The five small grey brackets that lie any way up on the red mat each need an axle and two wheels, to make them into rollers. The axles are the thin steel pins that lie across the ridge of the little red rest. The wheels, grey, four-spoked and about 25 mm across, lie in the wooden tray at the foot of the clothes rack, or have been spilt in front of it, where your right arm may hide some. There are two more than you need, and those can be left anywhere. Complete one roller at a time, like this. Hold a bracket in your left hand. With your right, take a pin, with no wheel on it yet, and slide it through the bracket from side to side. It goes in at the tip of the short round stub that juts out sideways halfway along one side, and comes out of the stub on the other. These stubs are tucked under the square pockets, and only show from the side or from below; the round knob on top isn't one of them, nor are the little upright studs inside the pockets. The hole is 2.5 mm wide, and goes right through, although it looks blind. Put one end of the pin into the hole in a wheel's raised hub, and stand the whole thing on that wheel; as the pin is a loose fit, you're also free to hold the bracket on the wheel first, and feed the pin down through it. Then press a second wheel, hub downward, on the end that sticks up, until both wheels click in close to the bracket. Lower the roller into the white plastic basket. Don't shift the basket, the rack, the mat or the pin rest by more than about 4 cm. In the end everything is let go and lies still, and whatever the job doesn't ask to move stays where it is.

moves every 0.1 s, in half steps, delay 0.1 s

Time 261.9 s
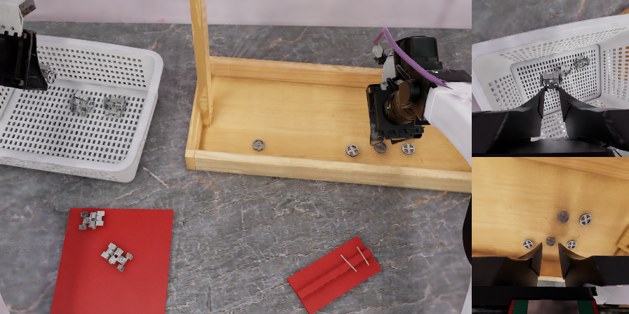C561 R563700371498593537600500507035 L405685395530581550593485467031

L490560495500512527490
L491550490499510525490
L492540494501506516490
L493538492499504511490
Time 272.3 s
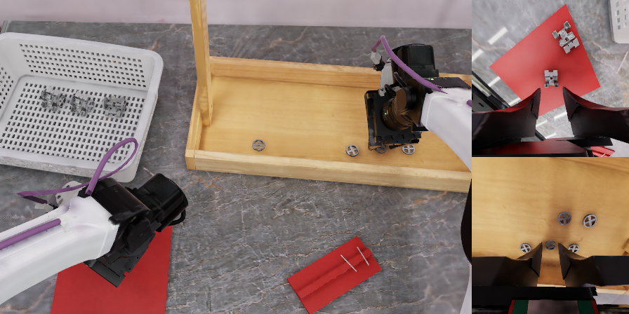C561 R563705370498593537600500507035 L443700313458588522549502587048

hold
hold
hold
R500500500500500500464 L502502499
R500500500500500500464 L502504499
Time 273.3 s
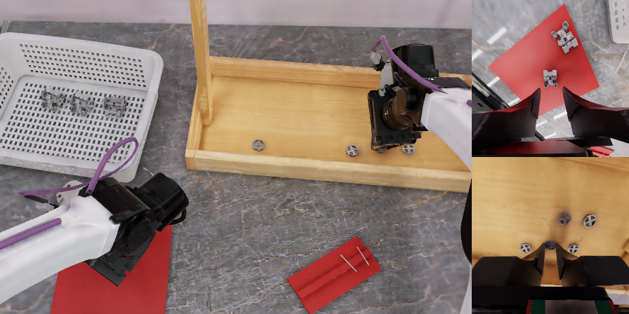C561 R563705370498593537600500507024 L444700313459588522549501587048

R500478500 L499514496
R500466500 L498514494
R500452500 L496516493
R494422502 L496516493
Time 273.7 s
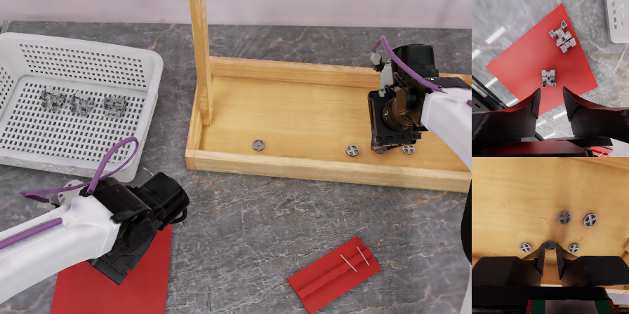C561 R563705369498594535600500507024 L444700314459588523549500587048

R491396505 L495518491
R487374504 L493518490
R487392500 L493518490
R470396490 L493518490
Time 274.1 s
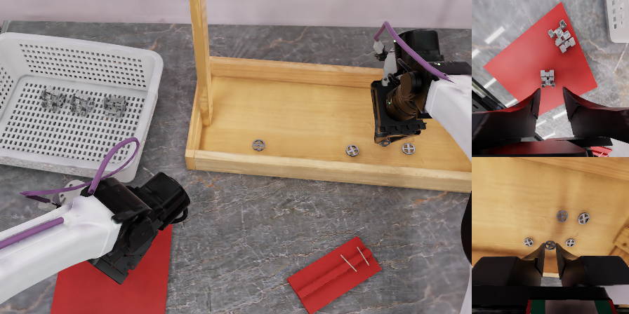C561 R563697371498594535600500507024 L445701314459588523549500587048

R446400480 L493518490
R441408482 L492518488
R422420481506500500490 L492518488
R417432479508502500490 L493516490
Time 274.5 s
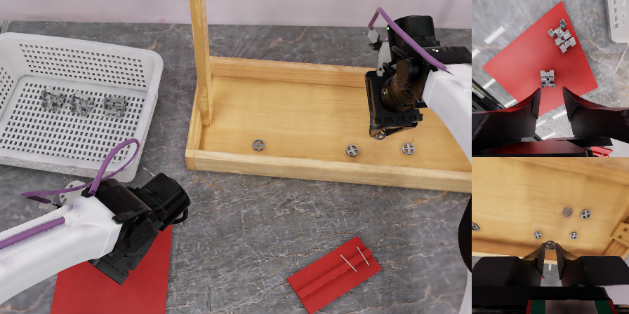C561 R557690369497594534600501508024 L445701314459588523549500587048

R411442474508504500490 L493516490
R432446480508506500490 L493516490
R432450480508506500490 L492516488
R432452480508508500490 L495516489
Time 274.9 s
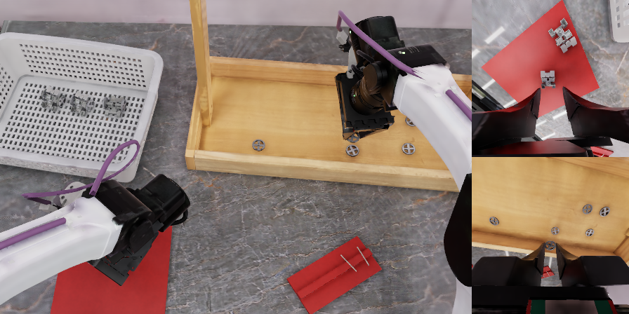C561 R544688366496594533599501510024 L444702314459588523549500587048

R421452479508508500490 L498510494
R428452483508506500490 L502506499
R427452484511506501490 L502504499
R427454486511508501490 L501504498
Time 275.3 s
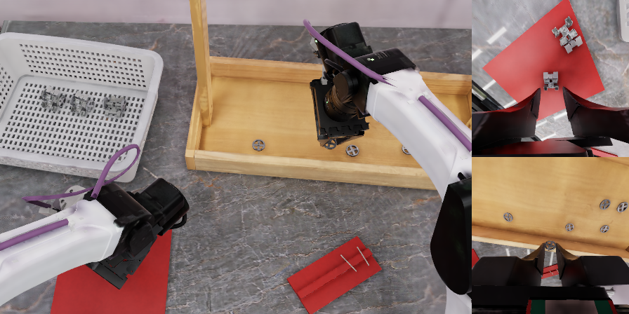C561 R533687363496594533599501510024 L444704313459588522549501587048

R418460482508508500490 L501506498
R430460487508508500490 L501504498
R430476487506506500490 L501506498
R444498487503508497490 L501504498
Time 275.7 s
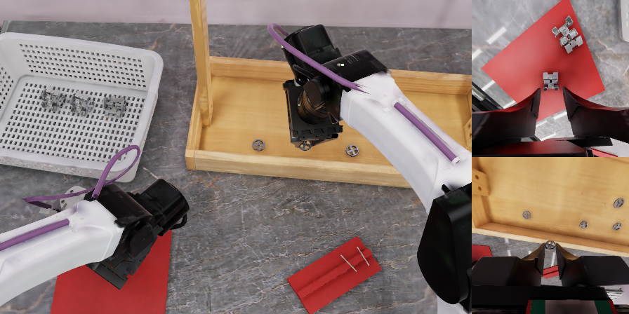C561 R522683360495593536599502510024 L444704313459588522549501587048

R448512486501508496490 L501504498
R453508489501508496490 L501504498
R465508494503506497490 L501504498
R477504500506506498490 L501504498
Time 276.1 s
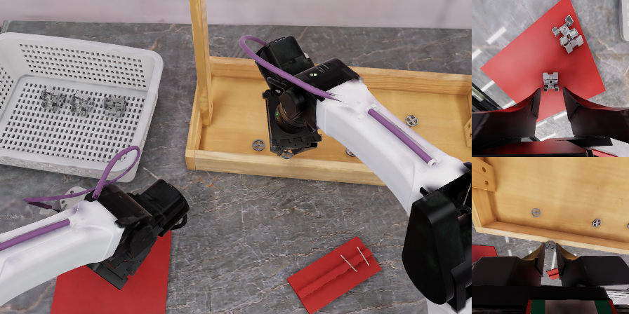C561 R514687358496594534600501510024 L444705313459588522549501587048

R487508504506506498490 L501504498
R487512504506506498490
R488518501506504498490
R487522500
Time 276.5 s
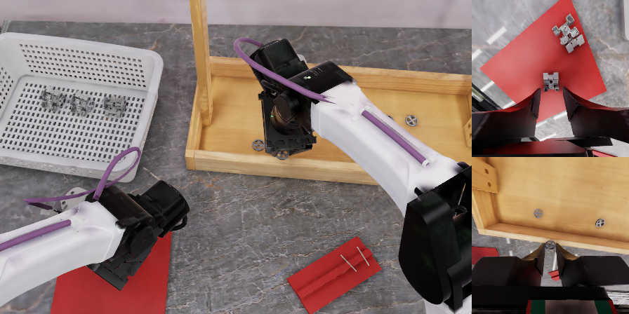C561 R513688358496593535600501508024 L444705313459588522550501587048

R485522500
R484518503 L500502500
R484512503
R487508500
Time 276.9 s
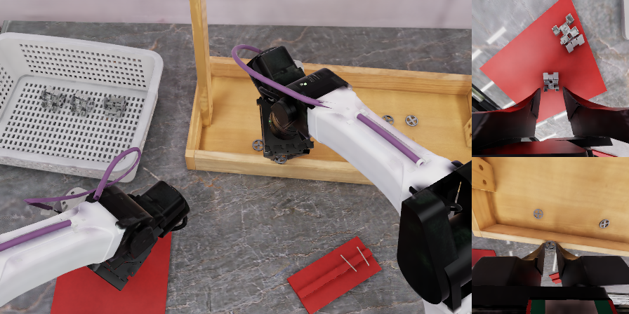C561 R512691358496593535600501508024 L444705313459588522550501587048

R490504501
R492502500
R492502500
R494502500
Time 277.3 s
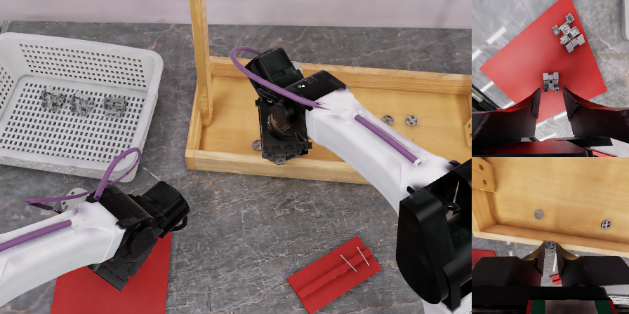C561 R512692358496593536600501508024 L444705313459588522550501587048

R493502498
R496502499
hold
hold
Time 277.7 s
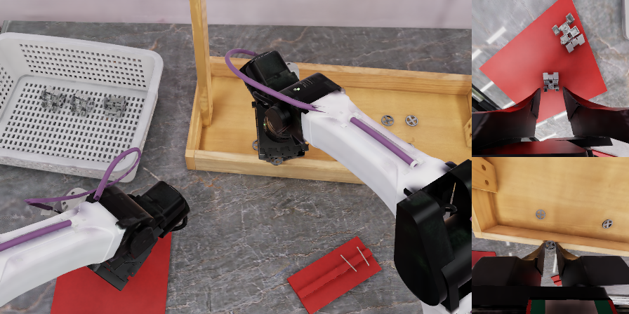C561 R511692357497593537600500507024 L444705313459588522550501587048

hold
hold
hold
R500498500500500500516 L500500500500502500460
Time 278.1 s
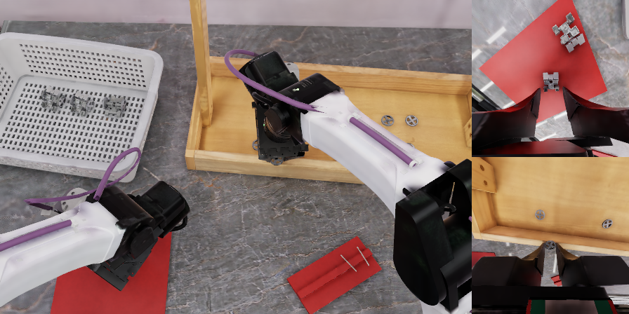C561 R511692358498593537600500507024 L444705313459588522550501587048

R500498500500500500516 L500502500500502500460
R500498500500500500514 L500502500500502500465
L500502500500500500470
L500502500500500500470
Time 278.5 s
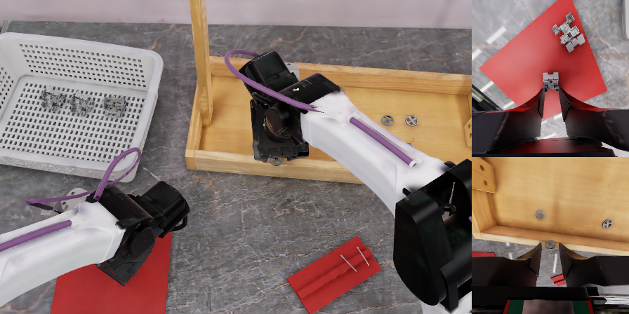C561 R511692358498593537600500507039 L444705313459588522550501587031

L499502498500500500470
R500488500 L499490498
R500476500 L499480498
R500464500 L500466500
R500452500 L500454500
R515466475493490498500 L510448507509504489490
R532488445484480494500 L524444518521506479490
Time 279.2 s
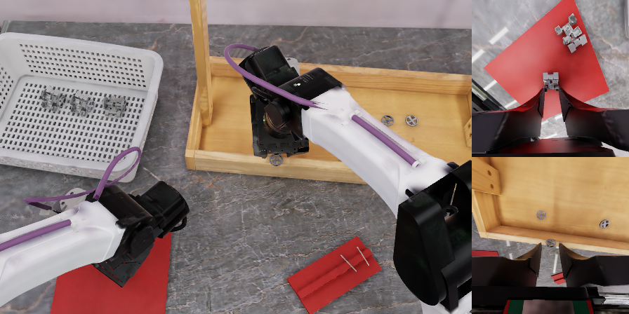C561 R511689358497592538600500507039 L443704312458588521550503587031

R540500432481476493500 L527450521522508477490
R547498418477468494493 L530460523524510474490
R547486418480464497493 L531470522524512474490
R537478429484466501494 L531474520522510475490
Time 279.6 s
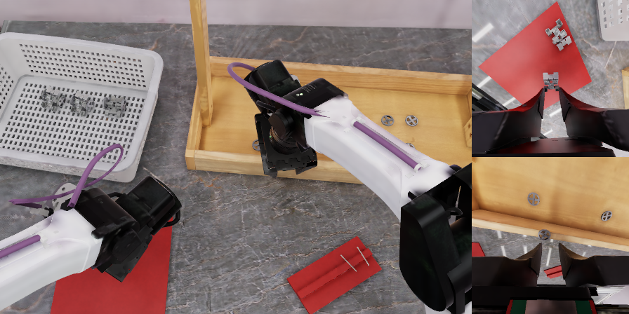C561 R515694349500596528599495517034 L446698314467590530551489585031

R543482425484466501495 L536466525527510471490
R546490424481464499495 L540462530528512469490
R545494426481468499500 L538466529527512471490
R545494426479466500500 L541462532529512471490
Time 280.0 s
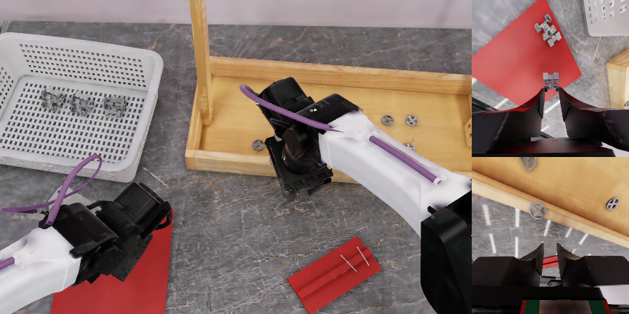C561 R521695338500598520595494531028 L449696316479589540552475582031

R546494424479464500500 L543462533531512470490
R543494427479468500500 L541462532529510473490
R545496420477466500492 L541458534531510470490
R547498418477464500492 L544454537534512467490
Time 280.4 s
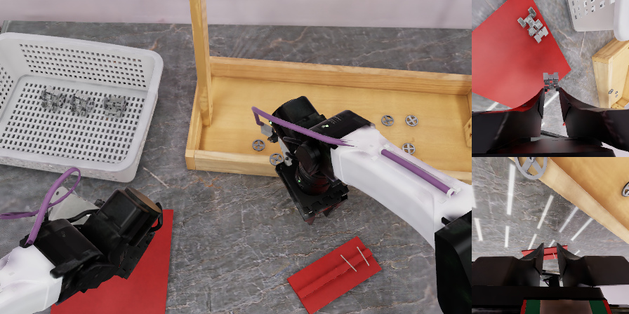C561 R527698329501599511589494545026 L452694318491586550551461577031

R542498423479468500495 L541456534530510468490
R541508427479470500500 L546450537534512465490
R537518435482472501500 L552444543539512462490
R527514448484480503500 L553440545542514459490
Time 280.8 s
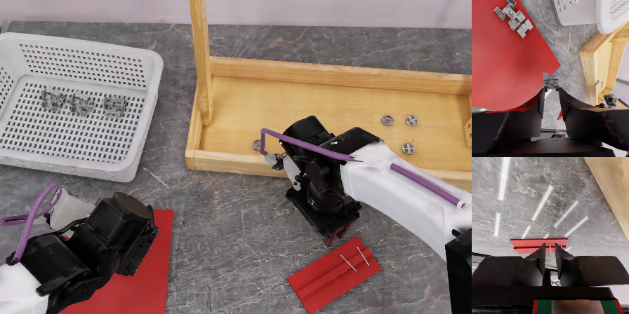C561 R533701318504600502582495558020 L457692320504581559549447569031

R516502468491486505500 L554434549545514455490
R500486492498492509500 L557424552549514452490
R498484494499496511500 L559420553551514452490
R498484492498498509500 L561414551552514449490
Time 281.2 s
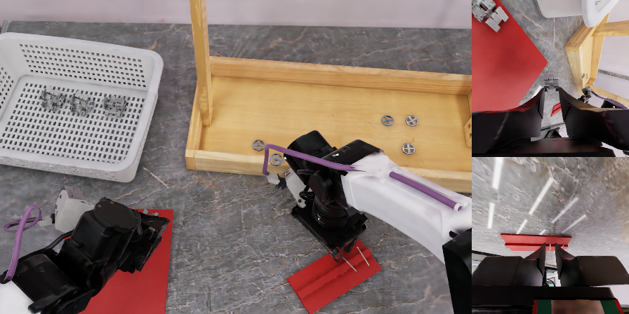C561 R536704314507600497578496563020 L462690324519570569542431559031

R498484492498498509500 L561408553554514449490
R500486492498498507500 L559406552552514451490
R502492491 L553408547549512454490
R504498491 L546408543546512459490
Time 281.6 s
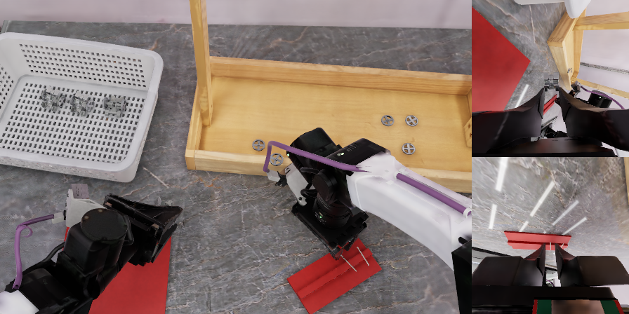C561 R535702314503600499577499564020 L468687328534554577530416546031

R504502491 L535414534539508468490
R504504493 L530416531535508471490
R505502494 L526422526534506473490
R503502497 L526430524532506474490
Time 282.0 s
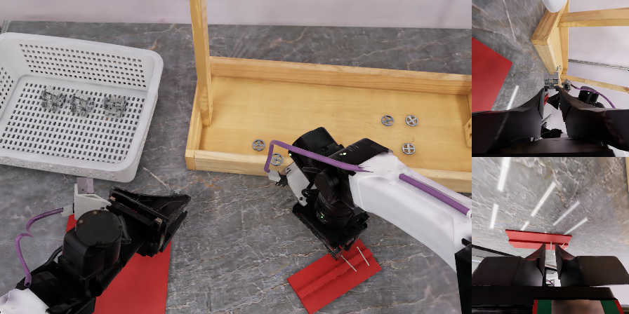C561 R535702314502600498577500564020 L472682331541541581521409535031

L523436522530506475490
L523432522532506474490
L521430521530506475490
L515432516525504478490
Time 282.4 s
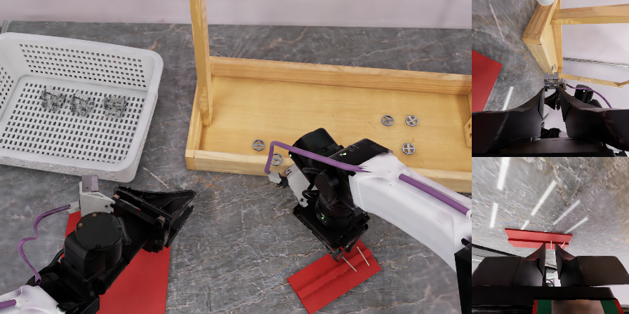C561 R535702313502600497577500564020 L474681333545534583517406530031

L512434513522504481490
L510440512520502484490
L507446510517502487490
L507450510515502487490
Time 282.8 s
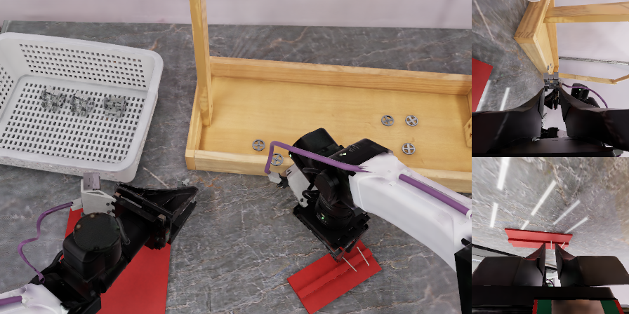C561 R535702313502600497577500564020 L475679334547529583513404526031

L505458509514502490490
L504464507510500493490
L506472505508500493490
L506480505505500496490
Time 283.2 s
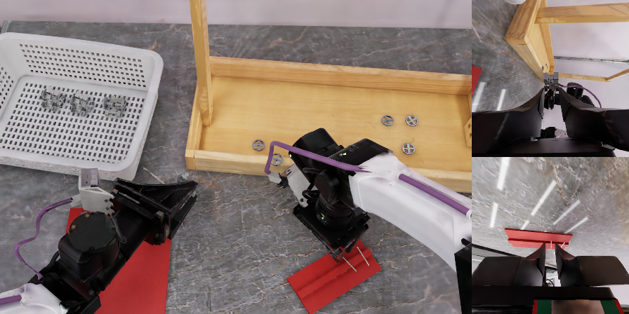C561 R535702313502600497577500564020 L475675334548524584510403521031

L503486503
L503490503
L503492503
L503494503
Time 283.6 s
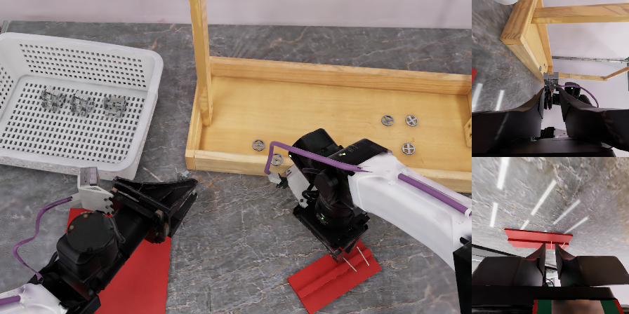C561 R535702313502600497577500564020 L476673335549521585509402520031

hold
L500504500
L499506498
L499506498
L499506498
L499506498
L499506498
L499506498
L498506501
L498504501
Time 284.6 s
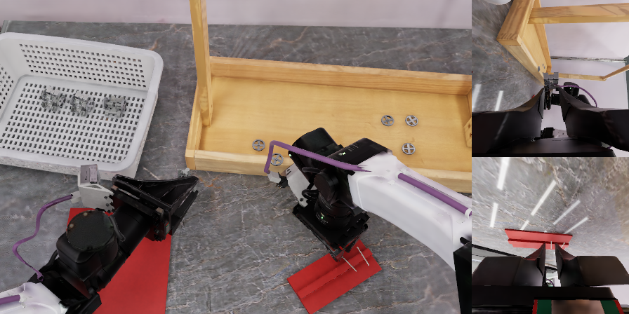C561 R535702313502600497577500564020 L476672335549521585508402519031

hold
hold
hold
hold
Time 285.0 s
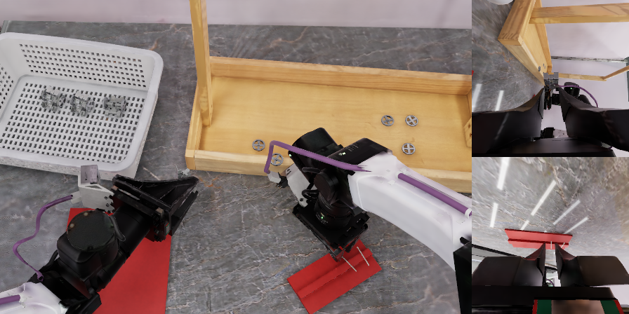C561 R535702313502600497577500564020 L476673335549521585508402520031

hold
R502506499501502502500
R504512499
R504516499
R507522494
R506526492
R505526488
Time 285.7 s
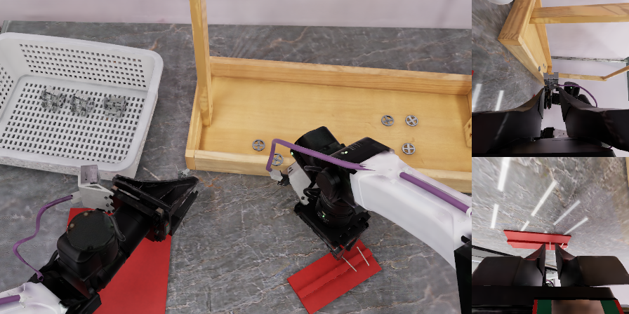C561 R535702314502600498577500563020 L476673335549521585509402520031

R505522488
R504518491
R504514491
R504514491
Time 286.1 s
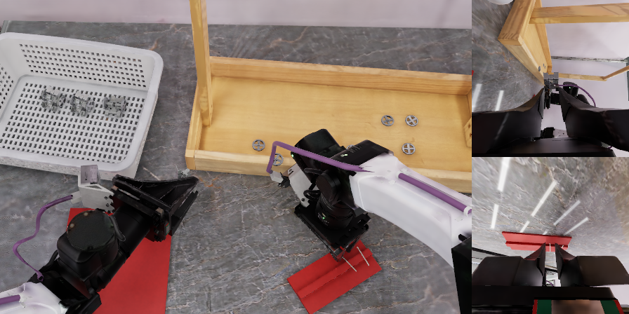C561 R536704314502600498578500563020 L476673335549521585509402520031

R505514488
R504512491
R503508495
hold
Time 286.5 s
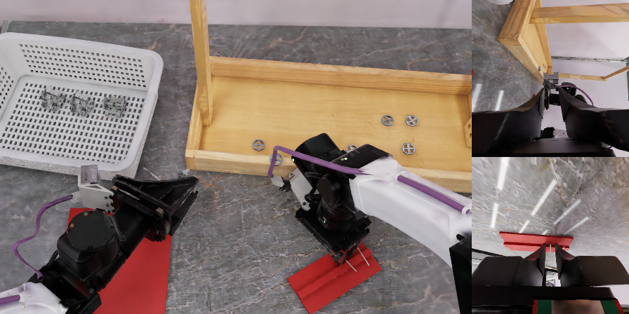C561 R536705313502600497578500563020 L476673335549521585509402520031

hold
hold
hold
hold
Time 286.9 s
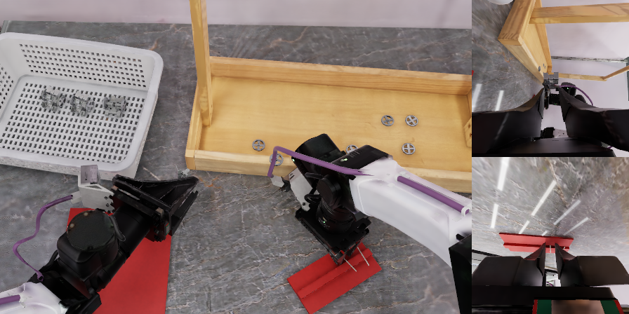C561 R536706313502600497578500563020 L476673335549521585509402520031

R498500501
R496502501
hold
R497500503
R497498503
R497496503
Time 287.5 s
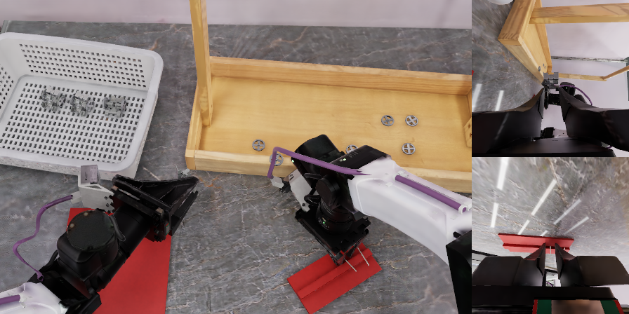C561 R536706313502600496578501563020 L476673335549521585509402520031

R495496504
R497496503
R497496503
R497496503
R497496503
R497496503
R497496503
R497496503
R497496503
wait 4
R502500499499502498479
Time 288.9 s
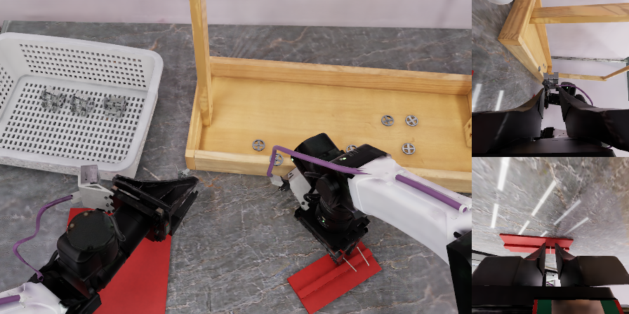C561 R536706313502600497578501563020 L476673335549521585509402520031

R500500500500502500479
R500500500500502500489
hold
hold
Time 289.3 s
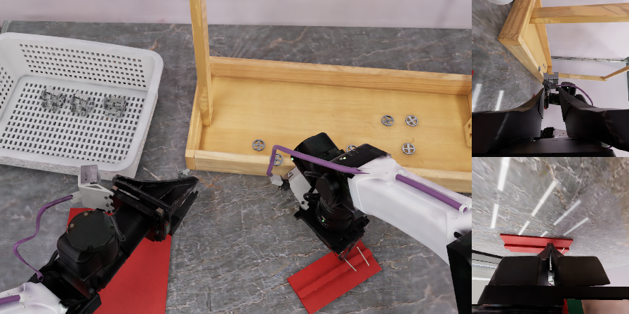C561 R536706313502600497578500563000 L476673335549521585509402520031

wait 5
R500496500
R497492503
R497482505
R497472505
R502464499
R503458495
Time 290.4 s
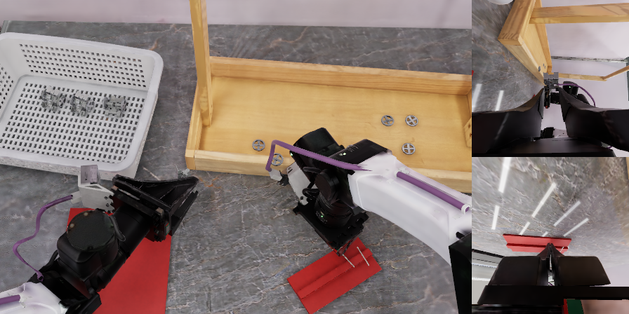C561 R535704315501600498578500562000 L476673335549521585509402520031

R500456500508500506500 L529504506504500499490
R496456509519498515500 L558510512509500495490
R496458514525498520500 L573510516511500495490
R494462514528498523500 L582498524516498491490
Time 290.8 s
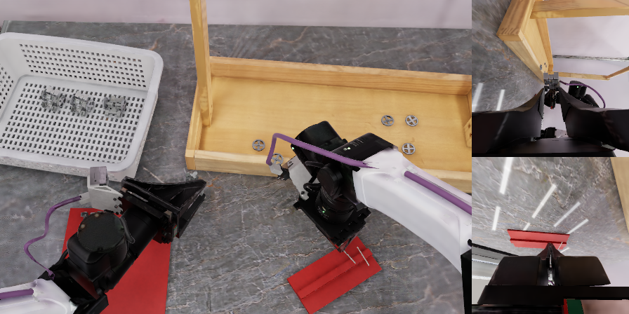C561 R534699315499600501578500562000 L481677335550523583511403520031

R494472521530498525500 L579476533523494485490
R492482521530496523500 L575468534524492483490
R489478526533496526500 L575480534524492483490
R485474534538494529500 L574484532523492485490
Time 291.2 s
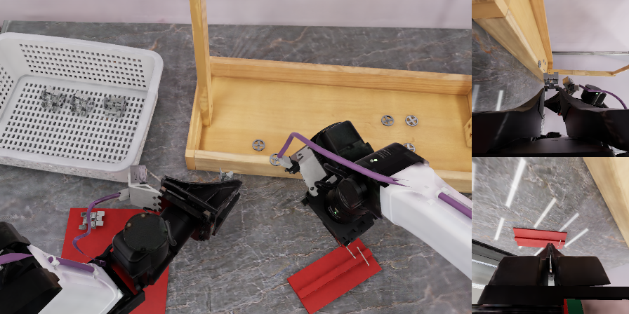C561 R534694317489599513579501562000 L494679337552517583509401515031

R487474533535496527500 L561486532521492486490
R484470538540494530500 L555492538518492489490
R479466542543494533500 L549500546514492492490
R478462546548494536500 L544512558509494495490
